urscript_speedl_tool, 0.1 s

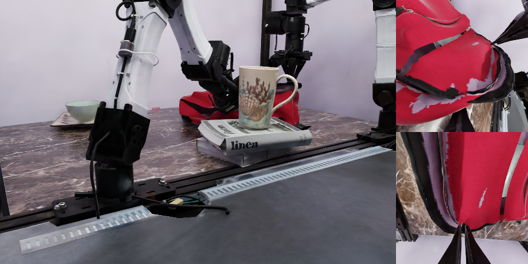R 305 124 1155, -2 100 0, -63 -1 78, 8. L 140 186 1023, 61 50 62, 75 -61 -25, 0. Camera 269, 0 25 97, 100 1 0

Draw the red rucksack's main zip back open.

speedl(in_tool([-0.005, -0.014, -0.022, -0.06, 0.65, 0.02]), a=5) # right
rq_move(255) # right
speedl(in_tool([0.000, 0.000, 0.000, 0.00, 0.00, 0.00]), a=5) # left
rq_move(255) # left
